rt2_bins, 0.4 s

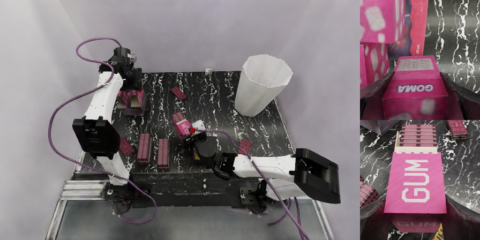R 234 39 175, 85 50 -16, 51 -86 2, 54. L 444 306 226, 56 6 -82, 5 -100 -4, 53. Camera -103 45 850, 51 4 -86, 3 -100 -2

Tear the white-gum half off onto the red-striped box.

0 128 127 126 127 128 127 219 133 135 124 128 129 128 218
